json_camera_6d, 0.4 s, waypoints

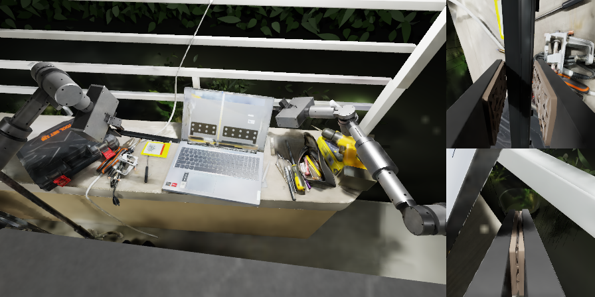R 195 -156 898, -69 -13 71, 62 -61 49, 0. L -369 -61 743, 6 34 94, -19 93 -33, 19. Base. Head 7 51. Camera 722, 0 -62 -78
{"right": {"position": [0.195, -0.156, 0.898], "rotation": [-0.372, -0.780, -0.503, 0.621, -0.612, 0.491], "gripper": 0.000}, "left": {"position": [-0.369, -0.061, 0.743], "rotation": [0.979, 0.162, -0.121, -0.193, 0.926, -0.325], "gripper": 0.019}, "base": [0.000, 0.000, 0.000], "head": [0.121, 0.898]}

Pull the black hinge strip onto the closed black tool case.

{"right": {"position": [0.195, -0.156, 0.897], "rotation": [-0.372, -0.781, -0.501, 0.621, -0.611, 0.492], "gripper": 0.000}, "left": {"position": [-0.513, -0.075, 0.765], "rotation": [0.977, 0.174, -0.127, -0.215, 0.791, -0.573], "gripper": 0.014}, "base": [0.000, 0.000, 0.000], "head": [0.120, 0.897]}
